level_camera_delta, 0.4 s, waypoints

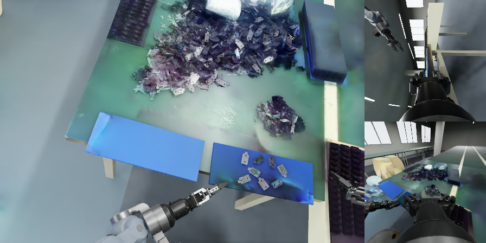R 528 626 200, -28 57 77, 94 -1 35, 103. L 281 849 186, 88 0 47, 0 100 0, 39. Camera 853, 17 90 41, 98 -19 0

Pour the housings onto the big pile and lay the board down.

R501500499500500500500 L512502506501500500501
